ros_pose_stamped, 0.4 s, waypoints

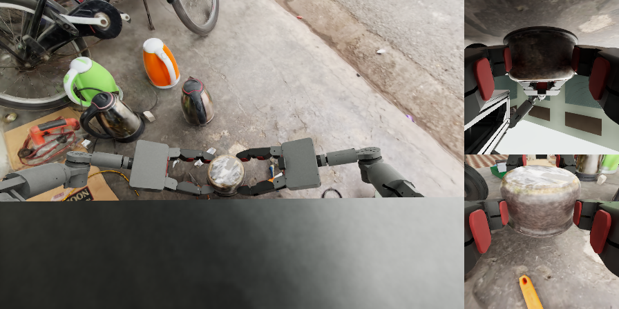R 430 -42 122, 0 91 -41, 100 0 -1, 106. L 429 83 118, 0 -91 -41, 100 -2 4, 106. Base. Camera 139 1 955, 41 -1 -91, -1 -100 0
right_pose: {position: {x: 0.4297, y: -0.0415, z: 0.1221}, orientation: {x: -0.597, y: -0.591, z: -0.381, w: 0.386}}
right_gripper: {position: 0.1060}
left_pose: {position: {x: 0.4292, y: 0.0830, z: 0.1182}, orientation: {x: 0.606, y: 0.581, z: -0.375, w: 0.393}}
left_gripper: {position: 0.1060}
base: {forward: 0.0000, left: 0.0000, turn_left: 0.000}

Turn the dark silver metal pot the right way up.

right_pose: {position: {x: 0.4295, y: -0.0399, z: 0.1684}, orientation: {x: -0.576, y: -0.566, z: -0.413, w: 0.420}}
left_pose: {position: {x: 0.4288, y: 0.0795, z: 0.1642}, orientation: {x: 0.581, y: 0.560, z: -0.409, w: 0.427}}
left_gripper: {position: 0.1058}
base: {forward: 0.0000, left: 0.0000, turn_left: -0.001}
